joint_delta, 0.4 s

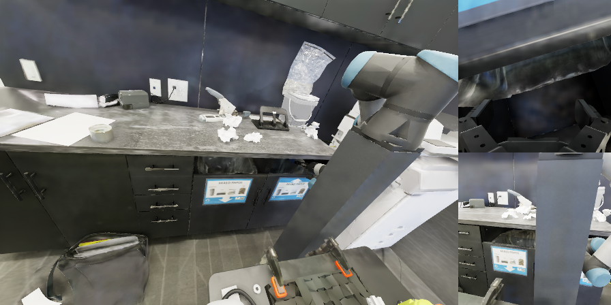R joints -252 29 93 -239 -29 137, 423 -176 -150, 90 7 -43, 6 96 27, 85. Camera -331 623 431, 80 -27 -53, -21 -96 18

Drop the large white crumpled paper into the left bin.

R481494526512508463501
